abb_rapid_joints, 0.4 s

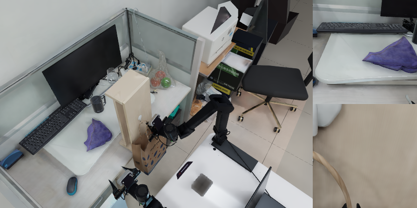R joints 59 97 48 33 53 6, 335 -11 204, 97 11 -20, 13 -99 10, 3. L joints 1 0 2 -4 -1 -2, 244 309 196, 100 3 -6, 4 -100 3, 88. Camera -175 509 1330, 40 -46 -79, -75 -67 1
T_ROB_R: MoveAbsJ [59.2,97.2,47.8,33.1,52.6,5.9], vmax, fine, tool0;
T_ROB_R: g_MoveTo 3.2;
T_ROB_L: MoveAbsJ [1.4,-0.4,2.1,-3.8,-1.1,-1.7], vmax, fine, tool0;
T_ROB_L: g_MoveTo 87.8;

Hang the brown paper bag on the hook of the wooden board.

T_ROB_R: MoveAbsJ [58.1,99.2,47.6,36.0,50.7,4.7], vmax, fine, tool0;
T_ROB_R: g_MoveTo 0.0;
